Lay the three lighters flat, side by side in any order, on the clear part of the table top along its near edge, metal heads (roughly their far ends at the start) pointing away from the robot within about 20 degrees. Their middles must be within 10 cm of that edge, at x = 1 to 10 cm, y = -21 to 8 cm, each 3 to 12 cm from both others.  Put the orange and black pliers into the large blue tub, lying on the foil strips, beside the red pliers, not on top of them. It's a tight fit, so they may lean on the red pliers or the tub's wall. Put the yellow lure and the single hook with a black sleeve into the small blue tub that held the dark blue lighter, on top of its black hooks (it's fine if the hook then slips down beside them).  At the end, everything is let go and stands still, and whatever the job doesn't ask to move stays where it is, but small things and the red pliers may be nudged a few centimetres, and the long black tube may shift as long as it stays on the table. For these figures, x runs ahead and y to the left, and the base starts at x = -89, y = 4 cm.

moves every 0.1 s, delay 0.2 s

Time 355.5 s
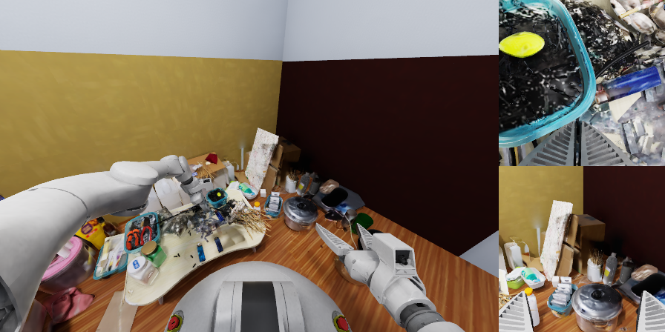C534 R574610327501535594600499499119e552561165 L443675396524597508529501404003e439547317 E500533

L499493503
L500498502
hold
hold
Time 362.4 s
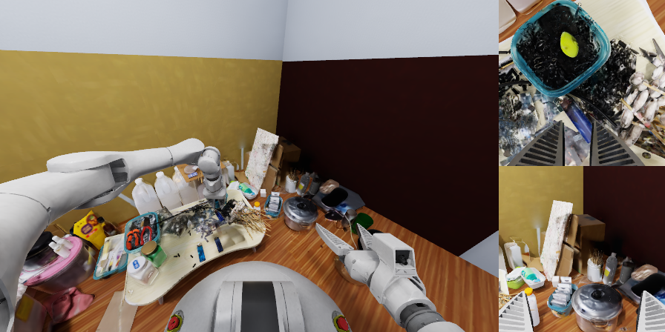C534 R574610327501535594600499499119e552561165 L461658385495598518600505503030e420537313 E500533

L506507500499482497500
L503510498498484498500
L502509498498487499500e511496505
L502506500499490499500
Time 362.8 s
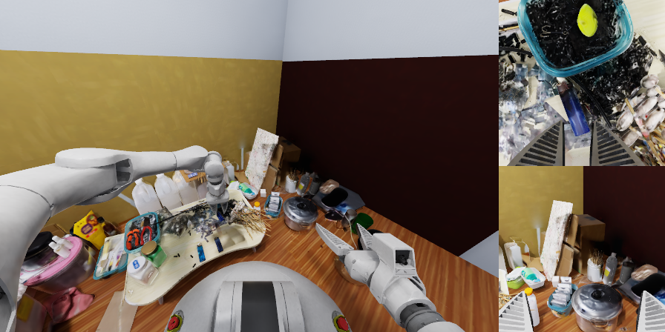C534 R574610327501535594600499499119e552561165 L463664382495599513596501529030e423536315 E500533

L503503502500492499500
L503505500499493499500
L502507497499493499500e507498503
L502506497499493499500e507497503
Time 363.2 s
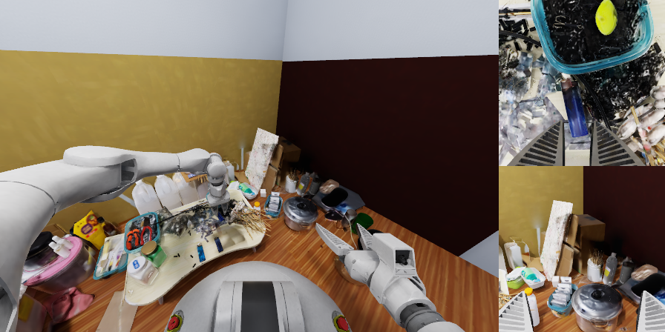C534 R574610327501535594600499499119e552561165 L463666383494599511591501541030e426536316 E500533

L503502502500494499500
L504501501499496499500
L502502499
L502501498
